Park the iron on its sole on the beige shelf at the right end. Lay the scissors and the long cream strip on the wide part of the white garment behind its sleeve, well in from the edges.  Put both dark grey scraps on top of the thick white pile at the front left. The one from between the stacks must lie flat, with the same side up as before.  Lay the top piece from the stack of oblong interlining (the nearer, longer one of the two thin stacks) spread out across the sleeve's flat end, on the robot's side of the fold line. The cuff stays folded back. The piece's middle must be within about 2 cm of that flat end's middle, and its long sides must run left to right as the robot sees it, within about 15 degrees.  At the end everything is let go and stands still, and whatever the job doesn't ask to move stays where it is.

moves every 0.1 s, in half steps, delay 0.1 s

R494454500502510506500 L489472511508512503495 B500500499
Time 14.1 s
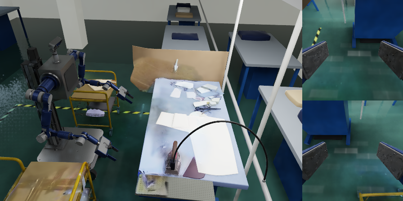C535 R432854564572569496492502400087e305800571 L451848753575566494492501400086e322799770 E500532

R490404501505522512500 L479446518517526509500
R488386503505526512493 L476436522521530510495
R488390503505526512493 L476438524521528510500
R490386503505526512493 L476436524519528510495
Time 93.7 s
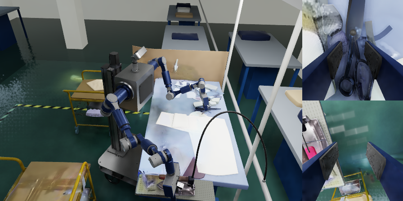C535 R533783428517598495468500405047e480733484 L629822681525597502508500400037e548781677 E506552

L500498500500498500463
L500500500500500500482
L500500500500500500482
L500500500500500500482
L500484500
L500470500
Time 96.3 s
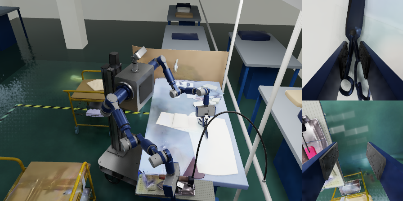C535 R533783428517598495468500405047e480733484 L612818611501597476400500493019e563770675 E506552

hold
hold
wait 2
L499504498
L499508496
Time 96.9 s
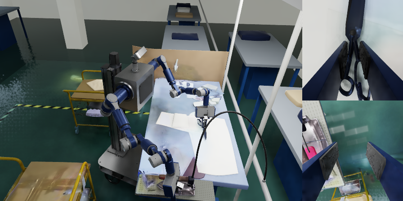C535 R533783428517598495468500405047e480733484 L611819611500597476400499496019e563769675 E506552

L499510498
L500510500
L500510500
L500510500
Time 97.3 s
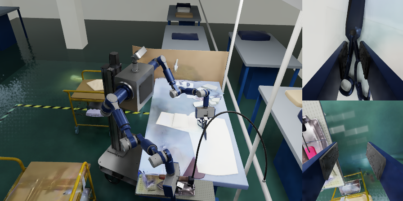C535 R533783428517598495468500405047e480733484 L611821610500597476400499496019e563770675 E506552

L500508500
hold
L500502500499500498517
L500500500499500498517
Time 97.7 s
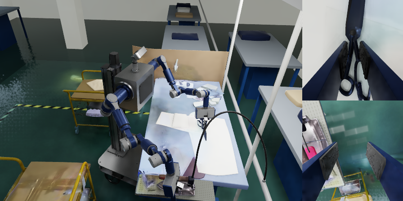C535 R533783428517598495468500405047e480733484 L611821610501597476400500496023e562770675 E506552

L499500503500500500509
L499502503
L500502500
hold
L500484500
L500470500
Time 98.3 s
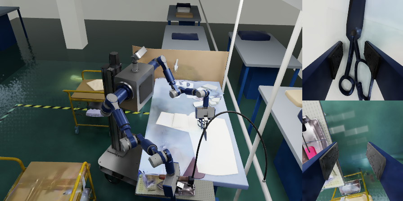C535 R533783428517598495468500405047e480733484 L612821610501597475400500496035e562770675 E506552

L500446500500500500540
L500424500500500500540
L501452497500500500522
L501488497
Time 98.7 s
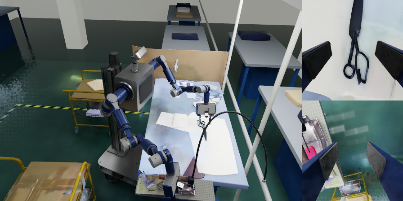C535 R533783428517598495468500405047e480733484 L612810611502597477400501496077e565766673 E506552

hold
hold
hold
L506498506497494499500e496506501
L525494523495476498500e489518506
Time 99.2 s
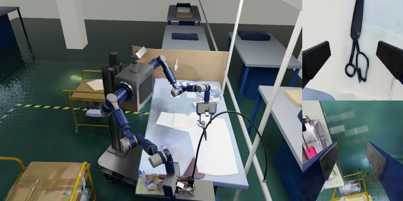C535 R533783428517598495468500405047e480733484 L613809611502597476400501495079e565766673 E506552

L550490550492454495500e480528509
L568488588489432493500e469540513
L575494630487414494500e461546516
L569502673488400496500e454548519
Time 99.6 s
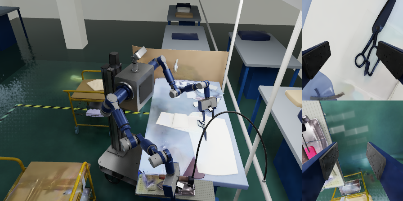C535 R533783428517598495468500405047e480733484 L622806621514595473407503464079e561771675 E506552

L548510710490392497500e452546520
L516520739496390499500e448544521
L481522736498396501500e452538520
L458520713500408500500e455532516
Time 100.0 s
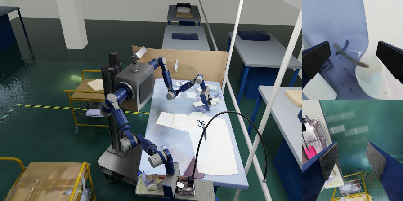C535 R533783428517598495468500405047e480733484 L632808670536593489470500405079e550781679 E506552

L452514666502428499500e464524513
L463508598502456499500e479514507
L483506536501484502500e492504503
L496502506
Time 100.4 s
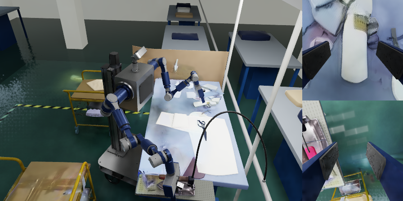C535 R533783428517598495468500405047e480733484 L623810700537593506515501401079e544786682 E506552

hold
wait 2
L504510494500504500500
L509520490499508498500
L507518491499508498500
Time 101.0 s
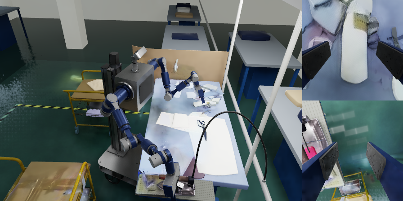C535 R533783428517598495468500405047e480733484 L624812700537593505513500401079e543786682 E506552

L502522495
L502526499
L500530500
L498530501
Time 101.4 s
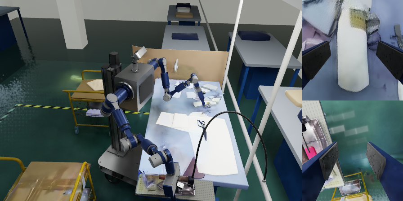C535 R533783428517598495468500405047e480733484 L625816699538592504511500401079e540788683 E506552

L498518501
L500508500
L500508500
L500506500
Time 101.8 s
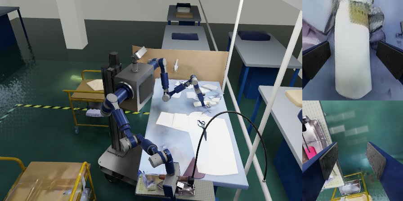C535 R533783428517598495468500405047e480733484 L625820699538592504510501401079e538789684 E506552

L500504500
L499502498500500500460
L499502498500500500460
L500500500500500500460
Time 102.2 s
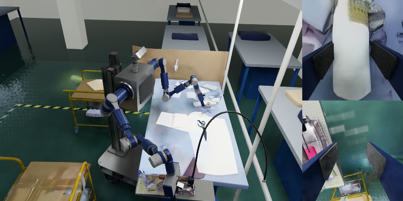C535 R533783428517598495468500405047e480733484 L625821699538592504510500401059e538789684 E506552

L500500500500500500460
L498500501500500500460
L500484500
L500472500
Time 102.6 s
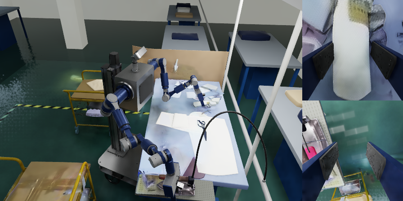C535 R533783428517598495468500405047e480733484 L625821699538592504511500401059e538789683 E506552

L500452500
L500438500
L502434499
L502434499
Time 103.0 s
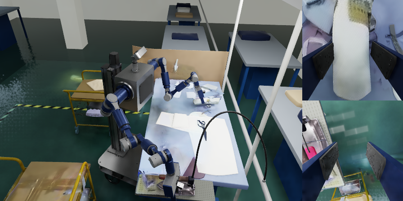C535 R533783428517598495468500405047e480733484 L624811698537593503511500401059e543786682 E506552

L503460501
L503490501
hold
hold
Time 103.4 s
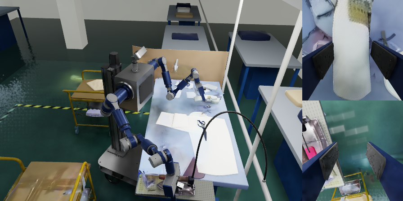C535 R533783428517598495468500405047e480733484 L624804698538592503511499401059e548783681 E506552

hold
L505500490503506501490e504498499
L523500464503520501490e509492497
L543500429502538499490e517486494
L555500393504556499490e525482493
L556504365504568499490e531476491
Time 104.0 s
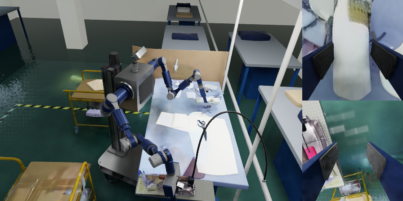C535 R533783428517598495468500405047e480733484 L628805691537593500495501400059e550782680 E506552

L552504343504578499490e536468489
L539506331502584499490e540464488
L520514331503584501490e540460488
L504514335501582502490e540458488
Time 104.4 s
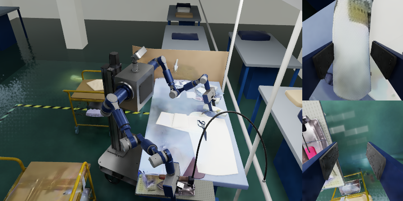C535 R533783428517598495468500405047e480733484 L639807654530593480435504424059e558775678 E506552

L488516349499576503490e538456488
L476518368498568501490e535458490
L470520392497560503490e529462492
L469518420498550505490e527464492
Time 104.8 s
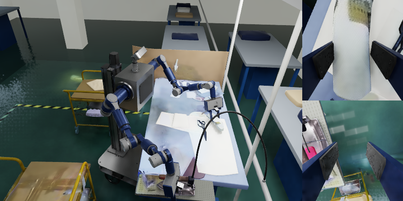C535 R533783428517598495468500405047e480733484 L637811626515593468406503465059e565767676 E506552

L474514439497540503490e521468494
L479510459496526501490e514478497
L487506477498514501490e508488497
L497502491e504492499
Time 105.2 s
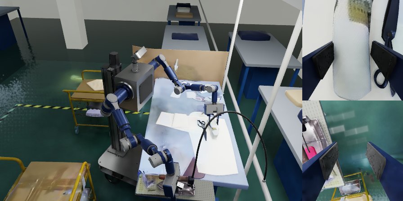C535 R533783428517598495468500405047e480733484 L631815611502593463400500496059e570760675 E506552

hold
hold
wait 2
L500508500
L500516500
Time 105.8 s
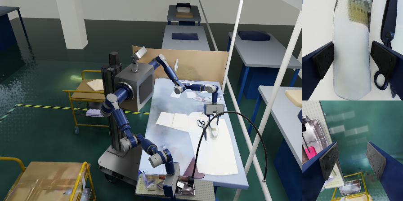C535 R533783428517598495468500405047e480733484 L631815611501593463400500497059e570760674 E506552

L500522500
L501526502
L501520502
L500512500
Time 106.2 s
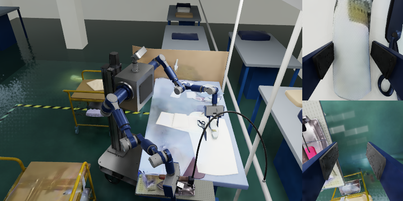C535 R533783428517598495468500405047e480733484 L631819610501593463400500497059e570760675 E506552

L500506500
L500504500
L498502501501500502517
L498500501500500500517
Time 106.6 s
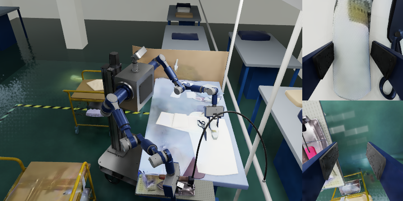C535 R533783428517598495468500405047e480733484 L631820610501593462400500497061e570761675 E506552

L500500500500500500511
hold
hold
hold
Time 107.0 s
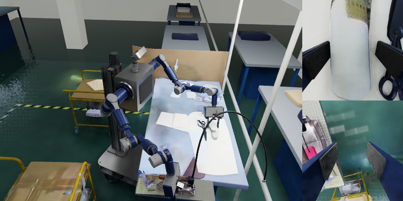C535 R533783428517598495468500405047e480733484 L630821611500593463400499497076e570761675 E506552

L500486500
L500470500
L502444499
L502424499
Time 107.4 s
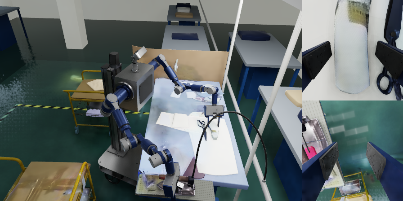C535 R533783428517598495468500405047e480733484 L631816611501593463400500498076e570759675 E506552

L501418497
L500416500
L500452500
L501486497
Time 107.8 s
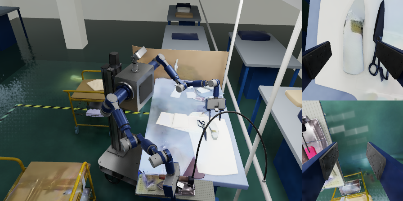C535 R533783428517598495468500405047e480733484 L632800611502593463400501497076e573754673 E506552

hold
hold
hold
hold
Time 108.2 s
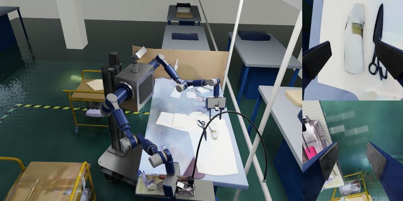C535 R533783428517598495468500405047e480733484 L632799611502593463400501497076e573753673 E506552

hold
hold
hold
hold
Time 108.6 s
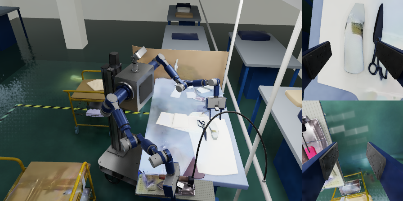C535 R533783428517598495468500405047e480733484 L632799611502593463400501497076e573753673 E506552

hold
hold
hold
hold
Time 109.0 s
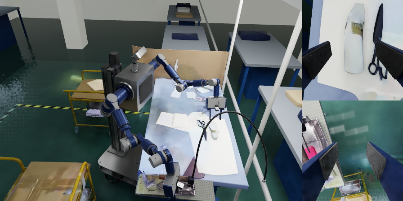C535 R533783428517598495468500405047e480733484 L632799611502593463400501497076e573753673 E506552

hold
hold
hold
hold
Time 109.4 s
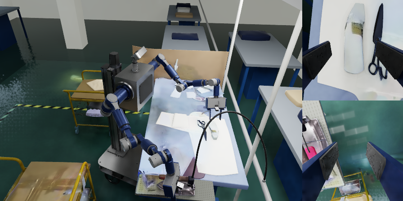C535 R533783428517598495468500405047e480733484 L632799611502593463400501497076e573753673 E506552

done
